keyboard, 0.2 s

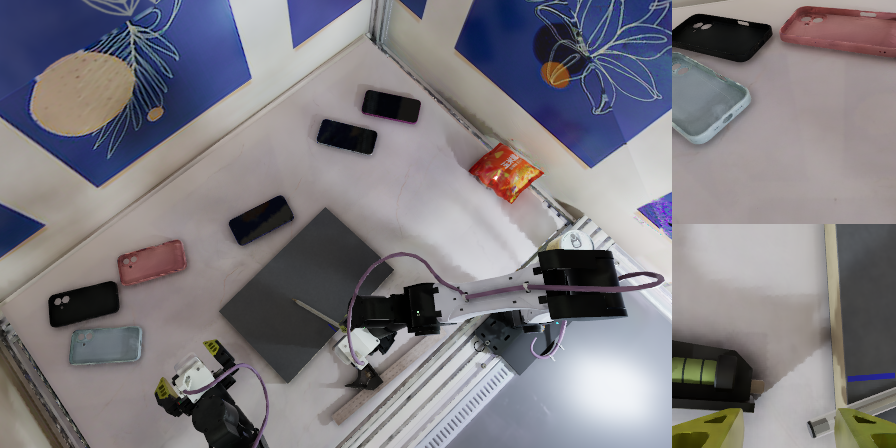R 37 965 46, -49 84 -22, -67 -21 71, 33. L -297 915 -10, -67 38 63, 72 14 68, 93. Camera 999, 0 96 29, 100 0 0

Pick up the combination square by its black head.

R> d4 r1 s5 i3 q8 l1
